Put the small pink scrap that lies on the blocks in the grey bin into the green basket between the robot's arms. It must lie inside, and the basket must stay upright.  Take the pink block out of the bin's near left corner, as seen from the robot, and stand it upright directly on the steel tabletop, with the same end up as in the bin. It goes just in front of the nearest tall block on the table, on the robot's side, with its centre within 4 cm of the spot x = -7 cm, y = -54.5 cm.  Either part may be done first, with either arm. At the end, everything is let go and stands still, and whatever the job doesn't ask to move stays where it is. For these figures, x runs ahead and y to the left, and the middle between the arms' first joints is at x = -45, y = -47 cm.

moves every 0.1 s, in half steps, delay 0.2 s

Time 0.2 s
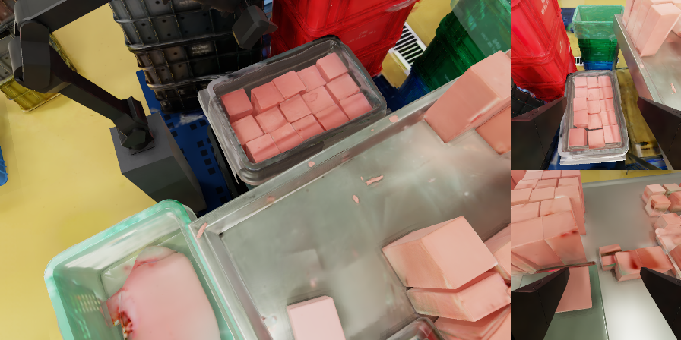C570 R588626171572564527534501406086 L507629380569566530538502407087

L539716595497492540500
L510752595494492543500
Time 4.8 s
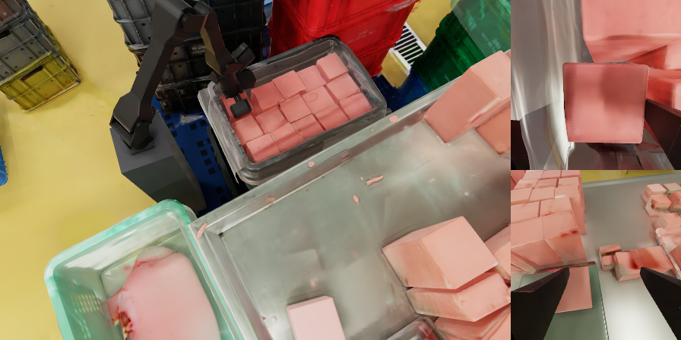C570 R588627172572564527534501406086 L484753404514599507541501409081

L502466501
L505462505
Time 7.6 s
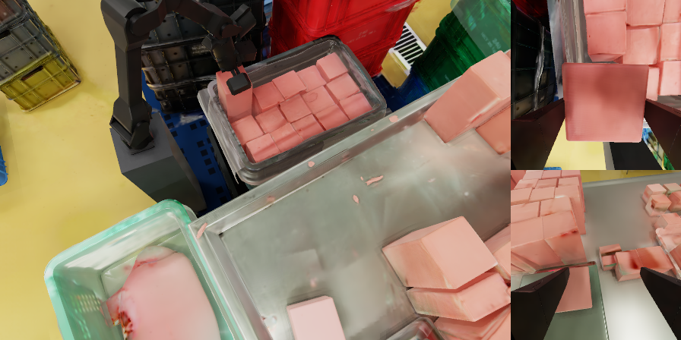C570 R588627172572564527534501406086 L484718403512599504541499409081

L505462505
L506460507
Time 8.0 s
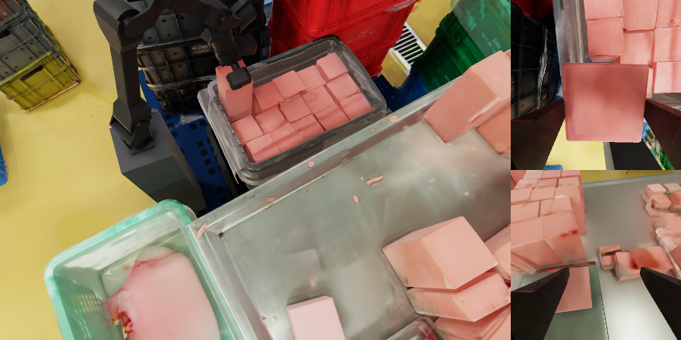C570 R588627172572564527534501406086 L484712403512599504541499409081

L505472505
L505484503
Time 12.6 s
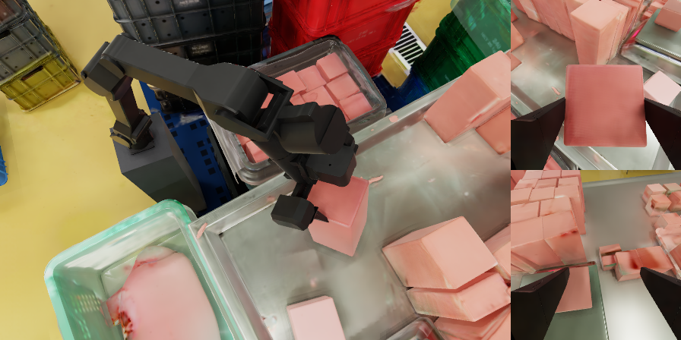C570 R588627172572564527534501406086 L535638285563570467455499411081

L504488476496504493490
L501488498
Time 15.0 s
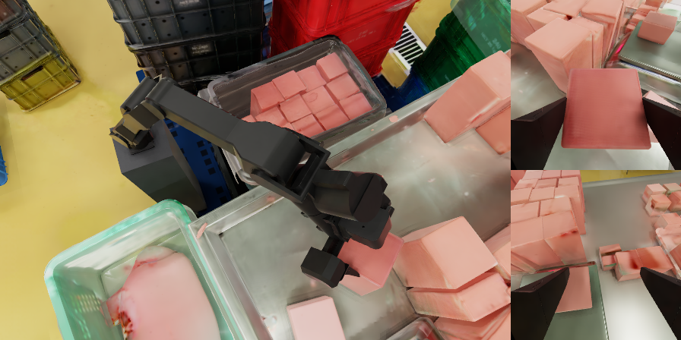C570 R588627172572564527534501406086 L547643267565565460448500415081

L500516500
L500524500
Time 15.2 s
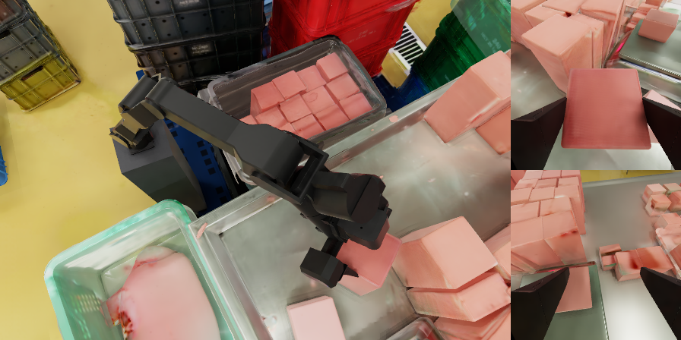C570 R588627172572564527534501406086 L547645267565564460448500415081

L500528500
L498530501
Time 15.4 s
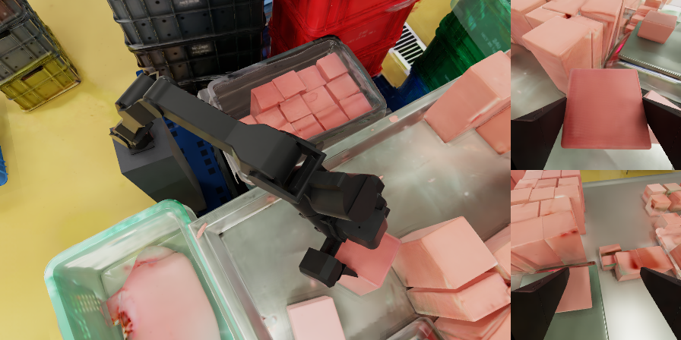C570 R588627172572564527534501406086 L547645267566563459448500415081

L504532499
L510530497
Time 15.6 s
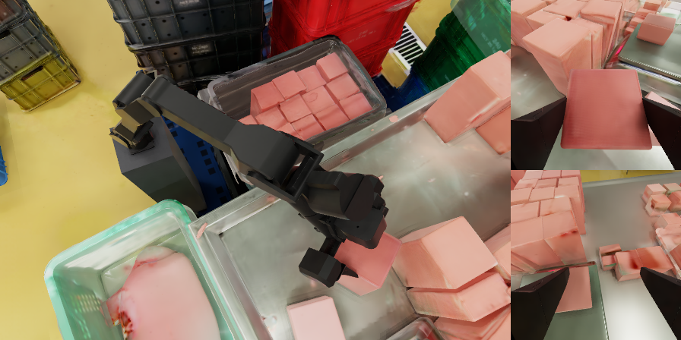C570 R588627172572564527534501406086 L547645267567561458448500415081

L516528489504500505490
L523526487504500505490
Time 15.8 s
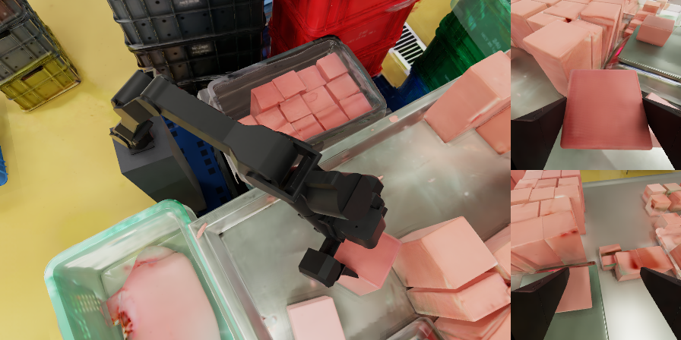C570 R588627172572564527534501406086 L547645266568560458447500415081

L518526489504500505490
L518528491504500507490
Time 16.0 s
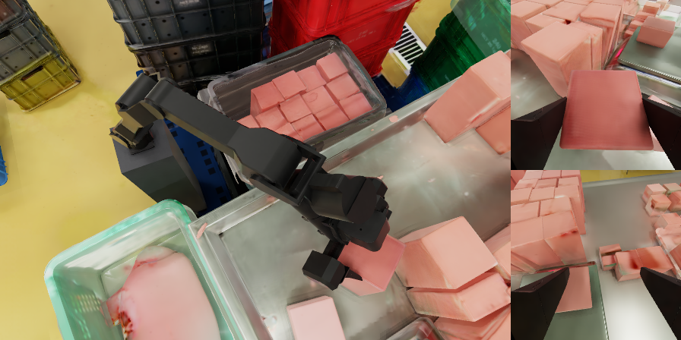C570 R588627172572564527534501406086 L549645265568560458447500415081

L521526488504500507490
L520524488504500505490
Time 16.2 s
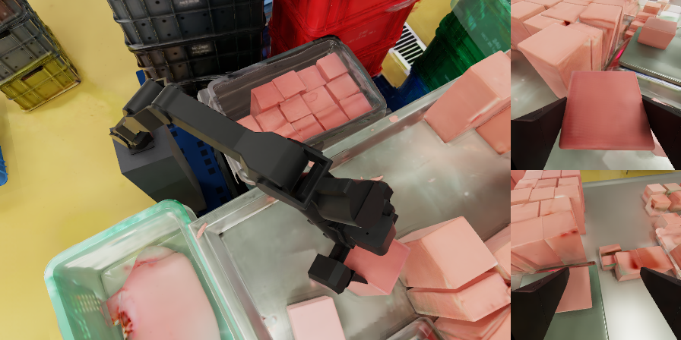C570 R588627172572564527534501406086 L551645264568560458447500415081

L514524492
L514524492501500502490
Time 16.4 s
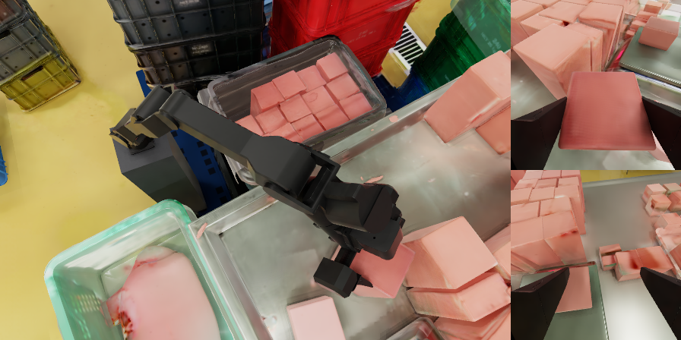C570 R588627172572564527534501406086 L553646263568561458447500415081

L509522495
L504524499
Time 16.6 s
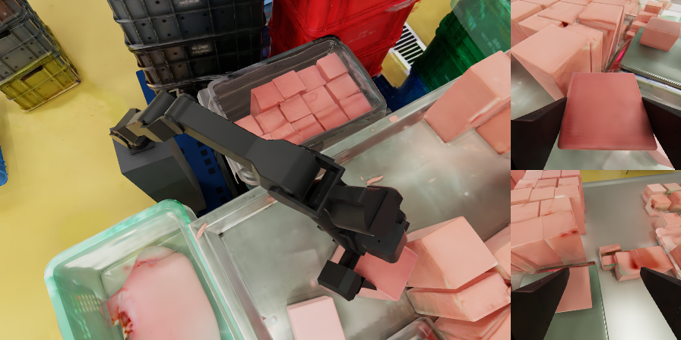C570 R588627172572564527534501406086 L555646262568560458447500415081

L502522501504500505514
L502518501503500503506
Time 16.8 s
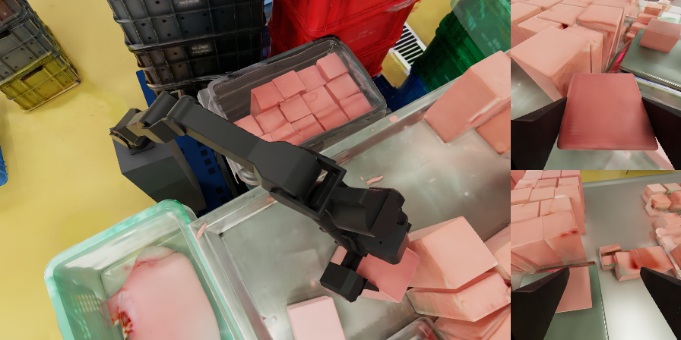C570 R588627172572564527534501406086 L555646261568559457447500415081

L500520500503498503506
L500520500
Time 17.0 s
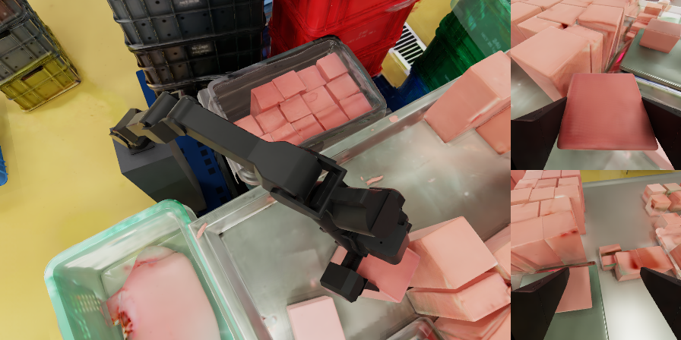C570 R588627172572564527534501406086 L555646261568560457447500415082

L497516505504500505500
L494508508
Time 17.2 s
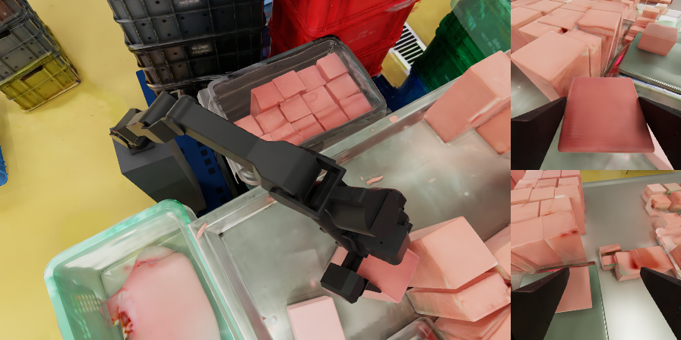C570 R588627172572564527534501406086 L555645261569558457447500415087

L490496509501500502500
L488492510
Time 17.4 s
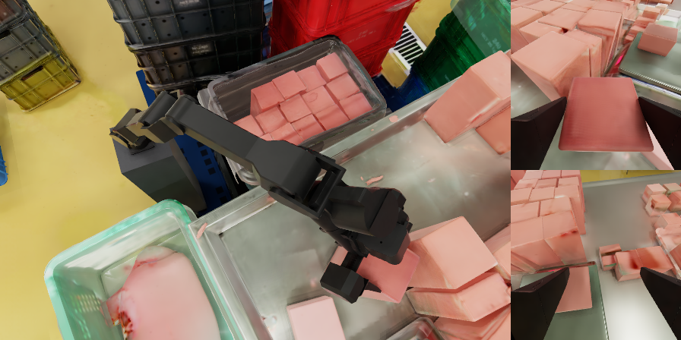C570 R588627172572564527534501406086 L555645261568558457447499415087

L488492510
L488492510502498501500
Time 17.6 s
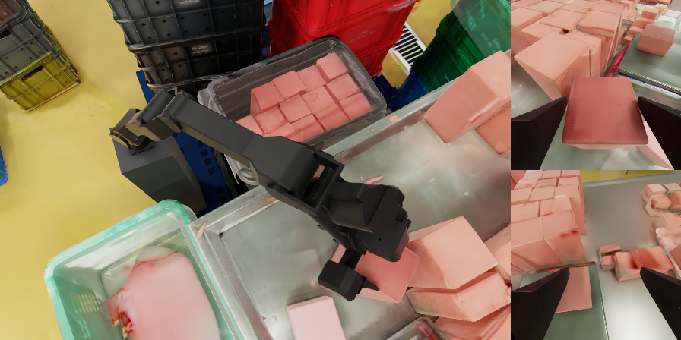C570 R588627172572564527534501406086 L554642262569558456447499415087

L485492506
L485492506501500502500
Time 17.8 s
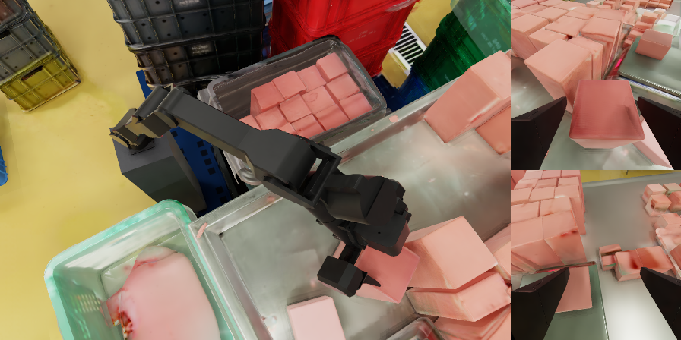C570 R588627172572564527534501406086 L553639263570557456447499415087

L488494508
L495506504
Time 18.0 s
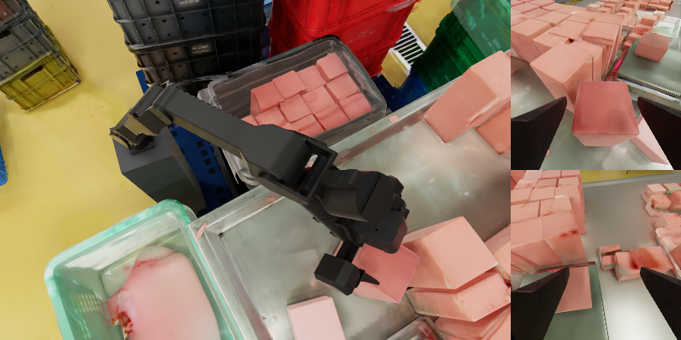C570 R588627172572564527534501406086 L552637264570556457448500415087

L498514499
L500518500
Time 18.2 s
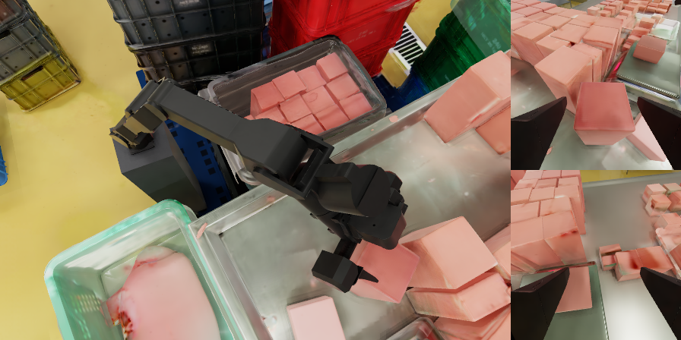C570 R588627172572564527534501406086 L551634265571556456448500415087

L500520500
L499520498
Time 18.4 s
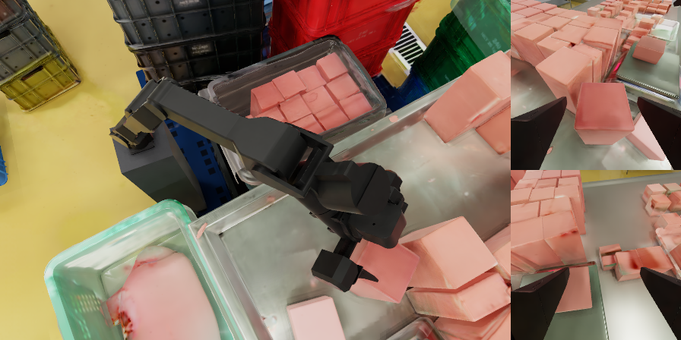C570 R588627172572564527534501406086 L551634265571556456448500415087

L499516498
L499514498
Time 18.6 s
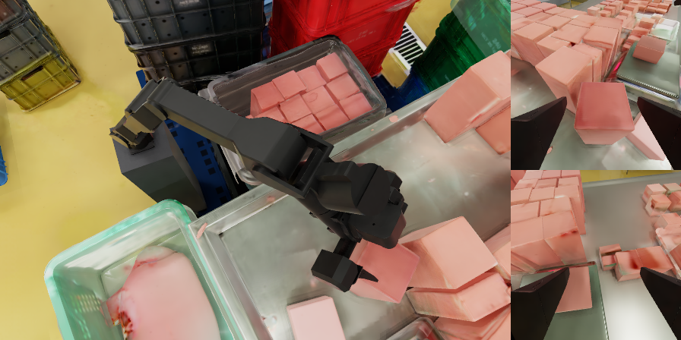C570 R588627172572564527534501406086 L551634265570556456448500415087

L500506500
L500504500
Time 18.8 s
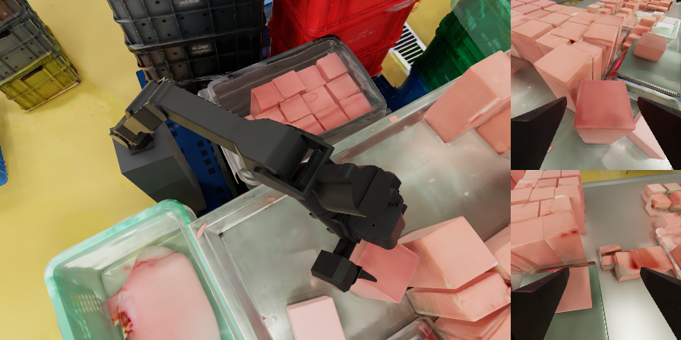C570 R588627172572564527534501406086 L551636265570557457448500415087

hold
hold
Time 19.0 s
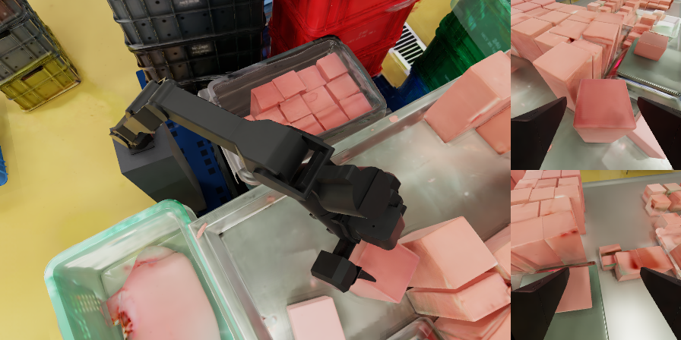C570 R588627172572564527534501406086 L551636265570557457448500415087

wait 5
L506504529501494504500
L515512612501476512500
L514522704499454525500
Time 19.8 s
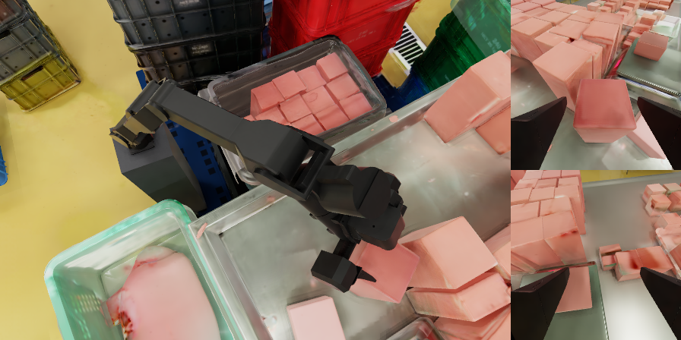C570 R588627172572564527534501406086 L551636265570558457448499415087

L496528765497438532500
L465532766495436533500
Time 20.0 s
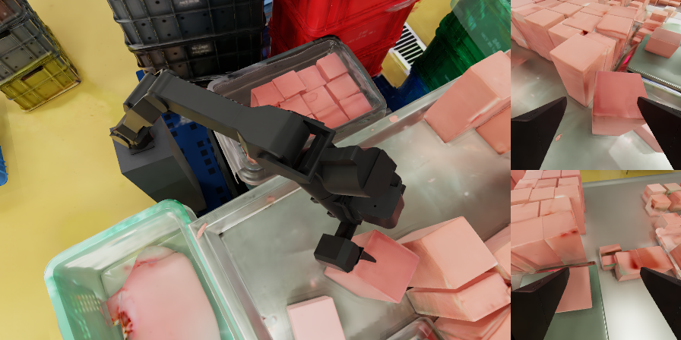C570 R588627172572564527534501406086 L552638278570562464457497410087

L444532723494444529500
L452520638495462520500
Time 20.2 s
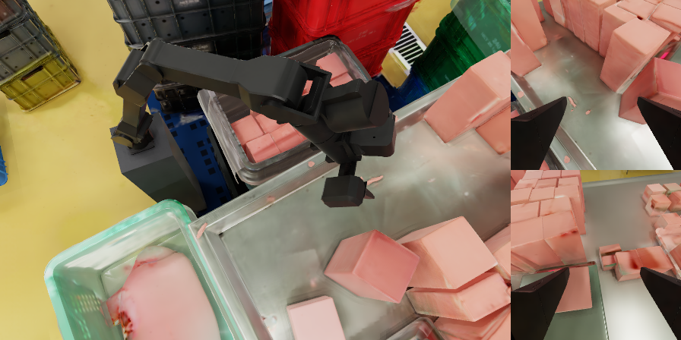C570 R588627172572564527534501406086 L551640306569569480479492403087

L476510555498484509500
L494500508
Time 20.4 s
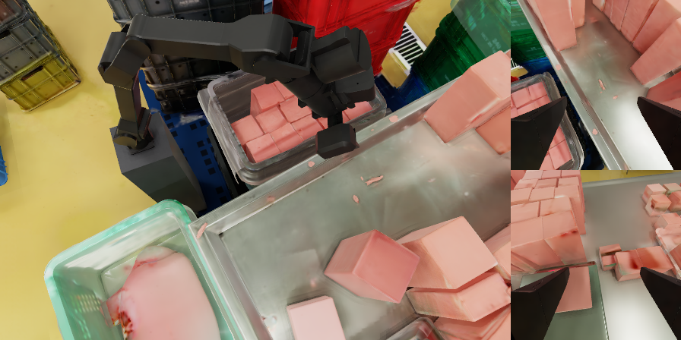C570 R588627172572564527534501406086 L545642327566575491498489401087

hold
hold
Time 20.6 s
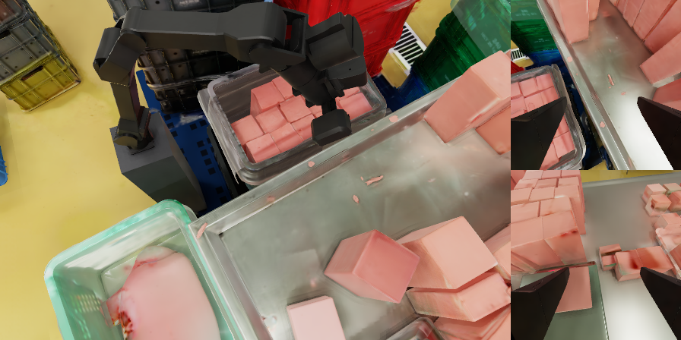C570 R588627172572564527534501406086 L543643331564577493503489401087

hold
hold
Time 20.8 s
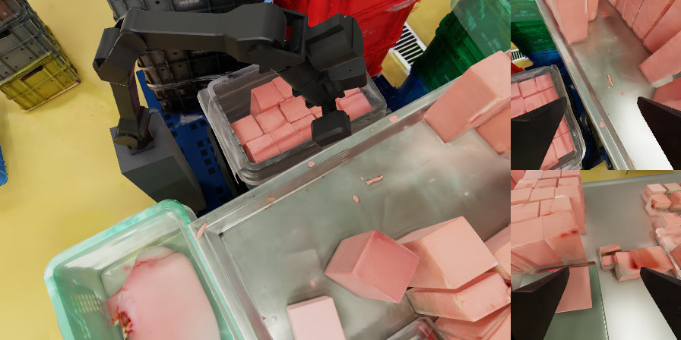C570 R588627172572564527534501406086 L544643330564576493503489401087

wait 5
L506510507501498502500
L524530525502494506500
L549562555503488510500
L567596583504484513500
L575626610505480517500
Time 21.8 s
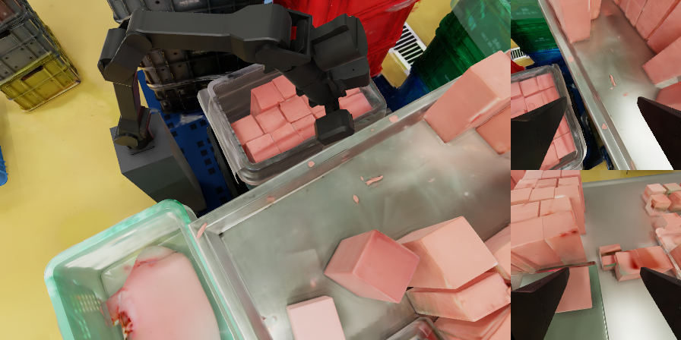C570 R588627172572564527534501406086 L546646333563578495505489401087

L573652635503476520500
L560678655503474524500
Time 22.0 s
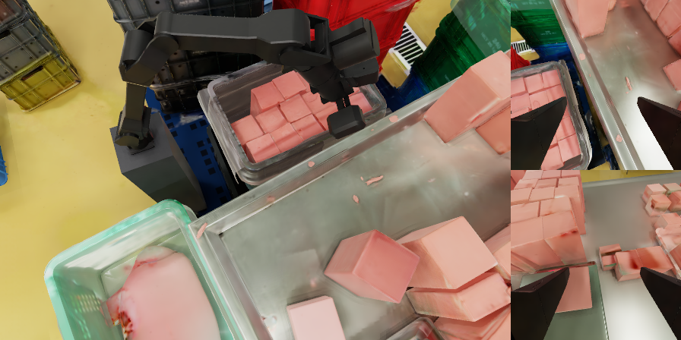C570 R588627172572564527534501406086 L553657343559581500512491401087

L539696668503474524500
L513702671501472525500
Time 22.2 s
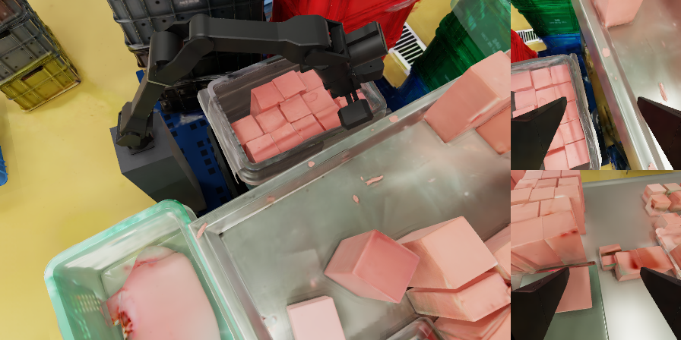C570 R588627172572564527534501406086 L560673357552585505521493402087

L488704665499474525500
L466694653496476524500
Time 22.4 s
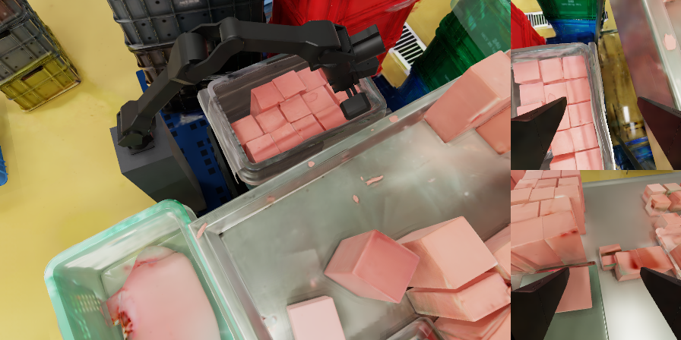C570 R588627172572564527534501406086 L562693373544589510530496405087

L453676629497478519500
L450650601496482516500
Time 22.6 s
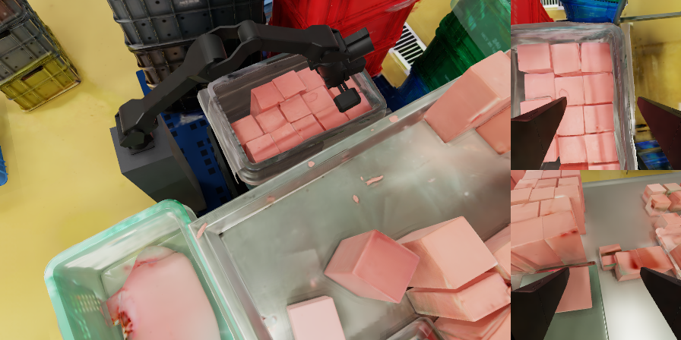C570 R588627172572564527534501406086 L560713389535593513539498408087

L456612573497486511500
L471566544498492507500
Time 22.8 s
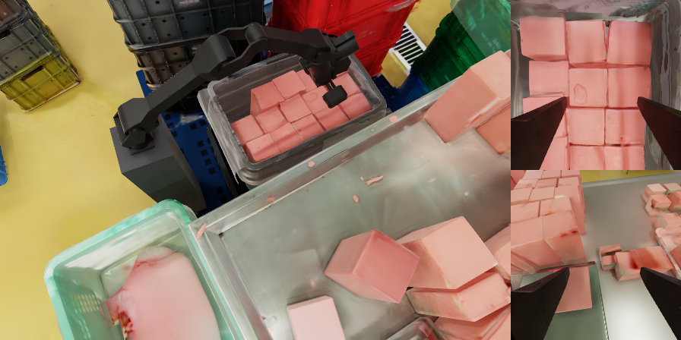C570 R588627172572564527534501406086 L554730401527595514546500411087

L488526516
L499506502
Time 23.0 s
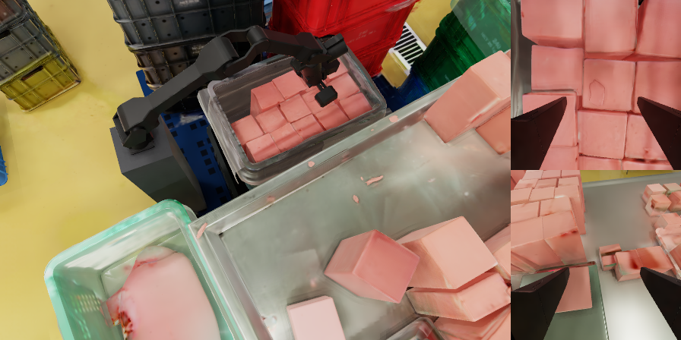C570 R588627172572564527534501406086 L550740408523596514550501413087

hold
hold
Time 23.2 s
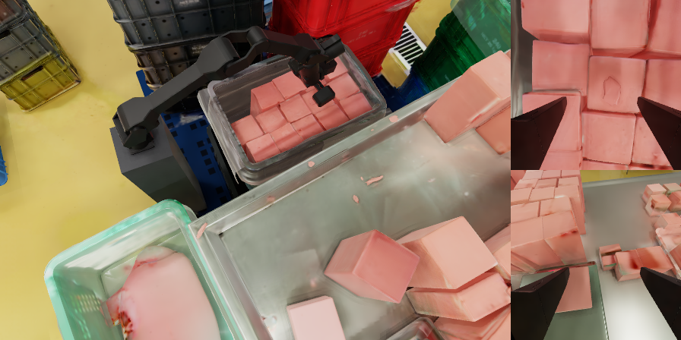C570 R588627172572564527534501406086 L549742409523596514550501413087

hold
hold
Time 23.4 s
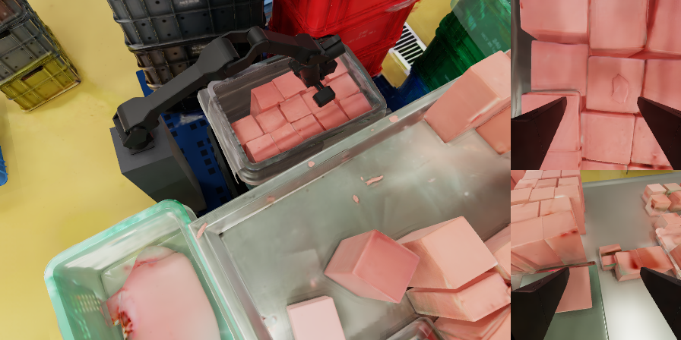C570 R588627172572564527534501406086 L549742408523596514550501413087

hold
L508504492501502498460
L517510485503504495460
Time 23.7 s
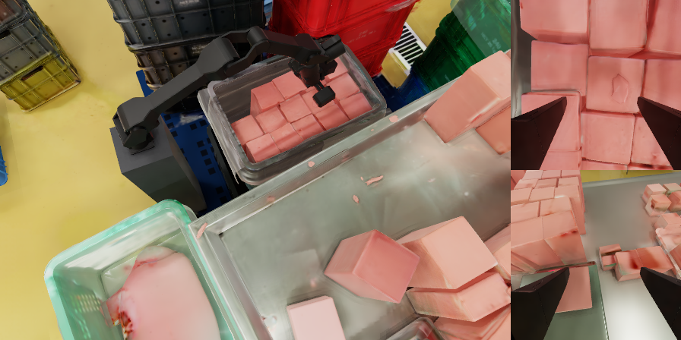C570 R588627172572564527534501406086 L549742408523596514550501413087

L522512481502504493475
L521514479502504493500
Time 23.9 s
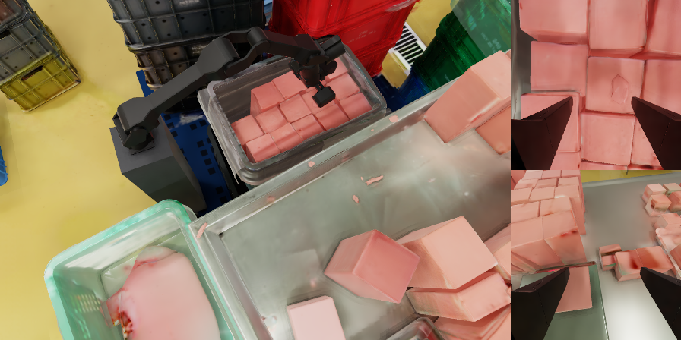C570 R588627172572564527534501406086 L550743408524596514549501413061

L519514480503504495510
L517514481503504495500
